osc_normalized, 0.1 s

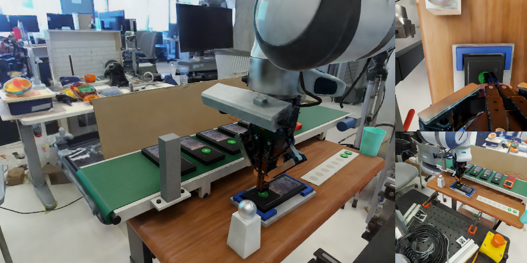R 495 97 42, 1 1 -100, 100 1 1, 0. Camera 251 422 295, 75 -55 -37, -59 -81 2

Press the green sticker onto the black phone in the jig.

[0.000, -0.002, -0.011, 0.000, 0.000, 0.000, 1.00]
